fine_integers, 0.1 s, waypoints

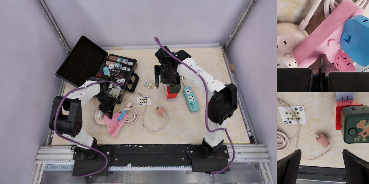R 317 -90 180, 26 8 -96, 0 -100 -8, 76. L 190 212 70, -18 -29 -94, -44 -83 34, 0. Camera -173 22 982, 49 3 -87, 0 -100 -4
31727,-9020,17979,-30342,179,-4033,7574,19007,21189,7035,27195,-6882,-1540,0

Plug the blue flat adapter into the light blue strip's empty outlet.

28738,-5012,17979,-30110,2131,-4341,6964,19238,21221,6057,27156,-7149,-1424,0
